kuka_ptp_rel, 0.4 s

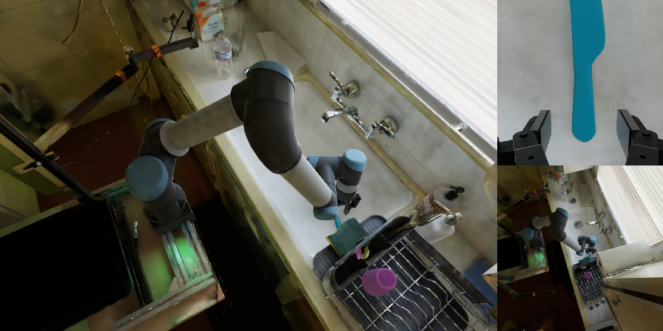R joints -213 -37 96 -152 -108 259, 583 -304 49, -12 -28 -95, 92 -38 0, 50. Camera 80 -459 1121, 24 42 -87, 87 -49 0

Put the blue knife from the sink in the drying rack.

PTP_REL {A1 0.15, A2 0.84, A3 -0.38, A4 -0.37, A5 -0.10, A6 0.16}
GRIP(50.7)
